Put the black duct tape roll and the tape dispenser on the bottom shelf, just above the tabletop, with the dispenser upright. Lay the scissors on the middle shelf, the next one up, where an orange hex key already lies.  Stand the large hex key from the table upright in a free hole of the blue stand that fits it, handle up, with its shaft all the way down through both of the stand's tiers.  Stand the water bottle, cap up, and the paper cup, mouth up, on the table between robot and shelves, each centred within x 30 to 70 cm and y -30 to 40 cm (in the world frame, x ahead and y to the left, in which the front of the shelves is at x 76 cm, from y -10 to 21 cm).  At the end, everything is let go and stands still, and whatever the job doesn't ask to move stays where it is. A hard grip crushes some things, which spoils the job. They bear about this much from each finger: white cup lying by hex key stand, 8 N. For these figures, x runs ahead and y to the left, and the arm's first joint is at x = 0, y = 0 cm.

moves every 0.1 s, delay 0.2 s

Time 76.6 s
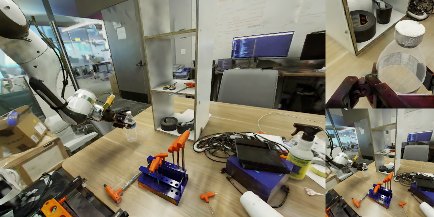C526 R448603421585549516519499402057e394479335

R498503514502498497490
R497503514502498498490
R497503514502498498490
R496504514502499498490
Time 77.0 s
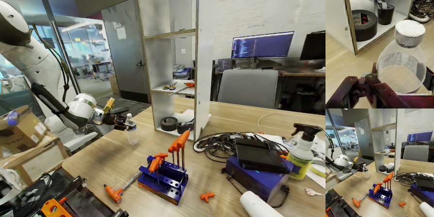C526 R449606421587547517521498402057e392482336

R496505513
R496504513
R496503512
R495503512
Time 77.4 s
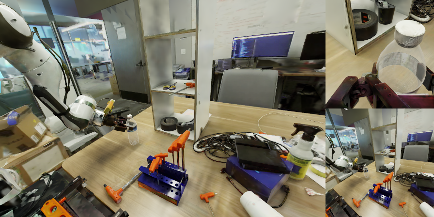C526 R449608422587546517521498402057e392484337

R495503511
R495503511
R495503511
R495503511
R495503510
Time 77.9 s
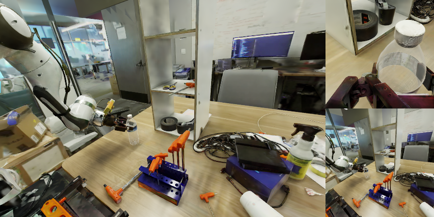C526 R449608422587545518521498402057e392485337

R496503507
R497503504
R498503501
R498503500
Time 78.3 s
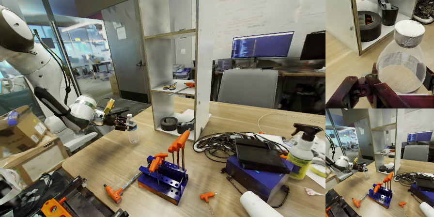C526 R448608425588544519521499402056e392486337

R499503499
R499502499
R499502499500500501514
R499502499
R499502499
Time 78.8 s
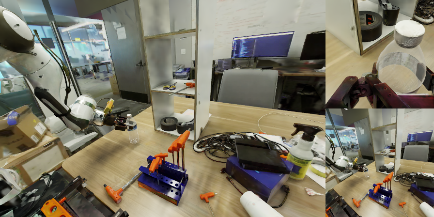C526 R448608425588544519521499402059e391487337

R500501499500499501496
R502498500500499501489
R503496500500500501489
R503496499
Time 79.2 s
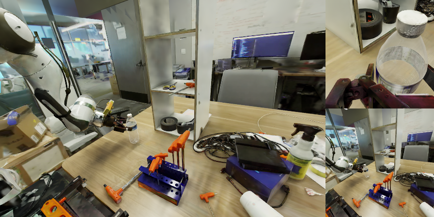C526 R447610425587545520522500402061e391487338

R502496499
R501496499
R500496499
R499496498
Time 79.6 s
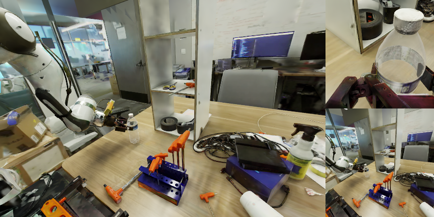C526 R448610425587545519522500402058e392487338

R499497498
R499499497
R500500496
R500500496498500500523
